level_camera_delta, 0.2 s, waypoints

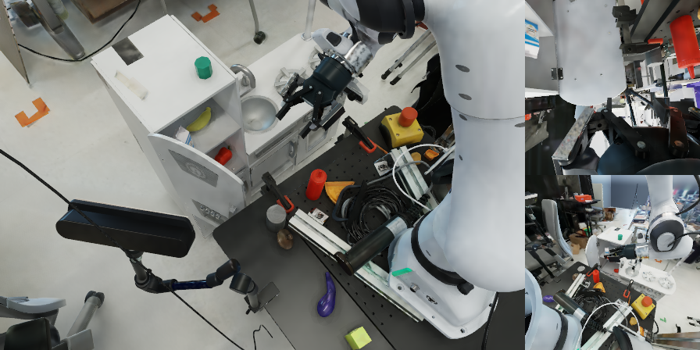R 49 711 467, -65 39 -65, 67 -11 -73, 67. Camera 1212, -2 90 44, 100 2 0

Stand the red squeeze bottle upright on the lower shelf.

R524490483503490506500
